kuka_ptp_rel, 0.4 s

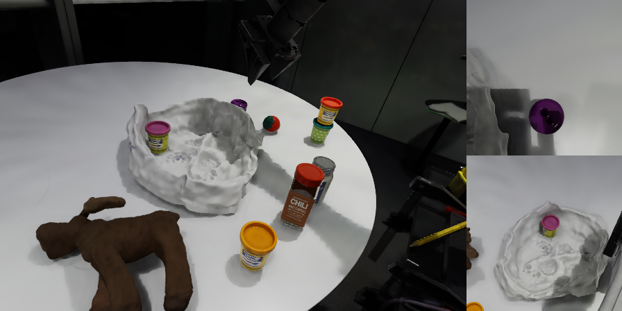R joints -8 123 108 -40 0 0, 517 -69 147, 56 -7 -82, -13 -99 0, 74. Camera 213 468 348, 45 -69 -57, -78 -62 13

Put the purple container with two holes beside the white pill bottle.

PTP_REL {A1 -0.41, A2 4.14, A3 4.15, A4 0.02, A5 -0.24, A6 -0.34}
GRIP(73.7)
